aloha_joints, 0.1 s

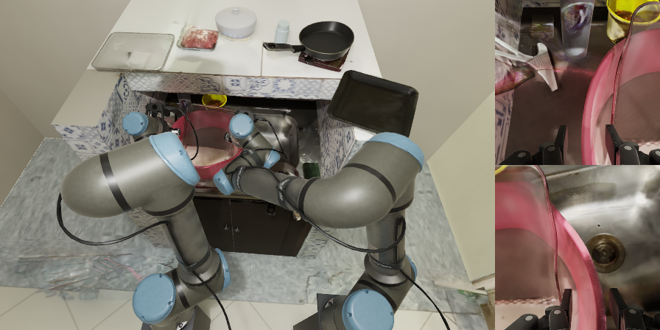R joints -40 -117 -100 -32 71 54, 617 98 121, 49 2 -87, -13 -99 -10, 40. L joints -59 -107 -119 -15 69 28, 639 398 136, 60 -8 -80, -6 -100 5, 40. Camera -106 32 1018, 57 3 -82, 7 -100 1
[-1.026, -1.861, -2.076, -0.256, 1.206, 0.485, 0.46, -0.702, -2.035, -1.748, -0.565, 1.231, 0.949, 0.46]

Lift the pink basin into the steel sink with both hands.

[-1.030, -1.870, -2.072, -0.250, 1.210, 0.482, 0.46, -0.704, -2.042, -1.744, -0.560, 1.232, 0.947, 0.46]
